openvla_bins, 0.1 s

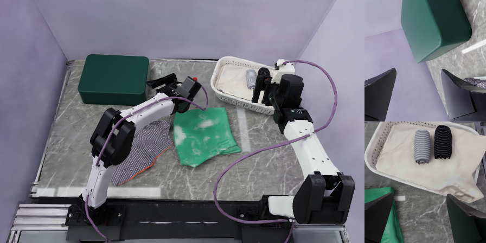R 316 -113 923, 2 -55 83, 100 4 0, 82. L -118 -126 987, -47 -45 76, 23 77 60, 68. Camera 964, 3 -50 -87

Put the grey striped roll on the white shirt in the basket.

128 128 128 128 128 128 244 128 128 128 128 128 128 201
